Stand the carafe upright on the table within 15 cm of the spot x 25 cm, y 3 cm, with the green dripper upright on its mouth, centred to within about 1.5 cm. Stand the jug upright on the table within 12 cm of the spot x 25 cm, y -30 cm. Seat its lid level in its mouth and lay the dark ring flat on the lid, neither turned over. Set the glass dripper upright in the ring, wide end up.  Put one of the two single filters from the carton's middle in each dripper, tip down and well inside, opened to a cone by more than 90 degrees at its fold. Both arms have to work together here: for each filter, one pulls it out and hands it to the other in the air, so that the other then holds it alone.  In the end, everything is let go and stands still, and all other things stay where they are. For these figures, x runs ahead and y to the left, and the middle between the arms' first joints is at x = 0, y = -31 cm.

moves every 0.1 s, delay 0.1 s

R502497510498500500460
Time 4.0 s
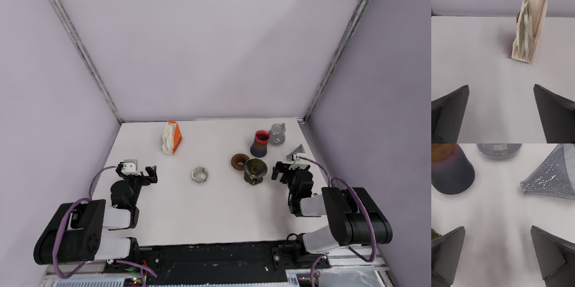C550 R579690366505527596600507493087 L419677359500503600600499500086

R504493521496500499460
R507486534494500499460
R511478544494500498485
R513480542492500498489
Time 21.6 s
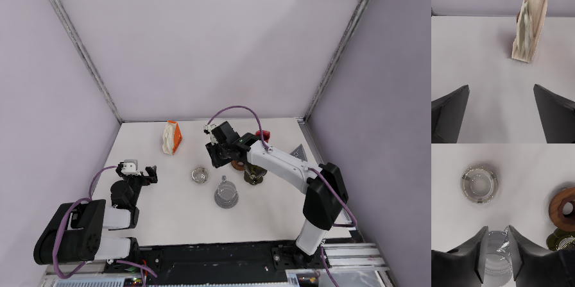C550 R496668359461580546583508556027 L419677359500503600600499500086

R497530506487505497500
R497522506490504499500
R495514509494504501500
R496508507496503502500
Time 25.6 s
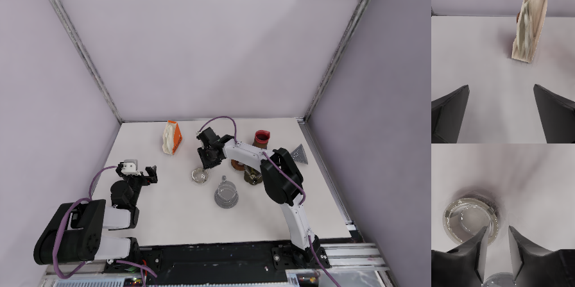C550 R487695369467588535587514547027 L419677359500503600600499500086

R495516498
R496519496
R497520495
R499519494498500497500
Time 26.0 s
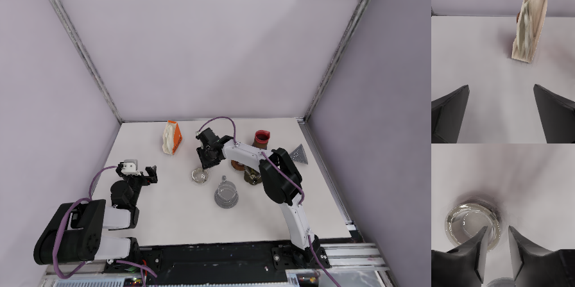C550 R485696371465586537587515548027 L419677359500503600600499500086

R500518492497500497500
R501517492497500497500
R502516492498500497500
R502516492498500497500
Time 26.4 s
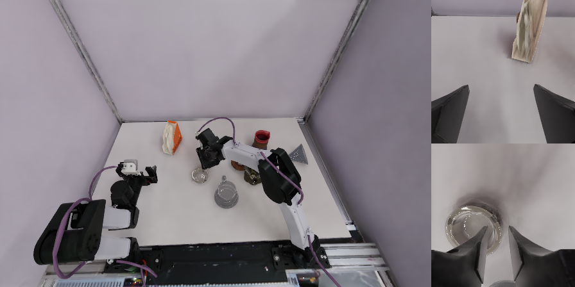C550 R485697371465586537587515547027 L419677359500503600600499500086

R502515493498500496500
R503513494498500497500
R503507498
R503502499
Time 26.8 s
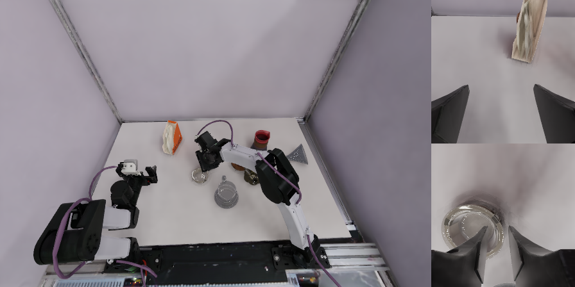C550 R484700369467588535587514548027 L419677359500503600600499500086

R502498501
R501498501
R501498501
R501498501
R501498501
R500498500
R500498500
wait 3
R500498500500500500472
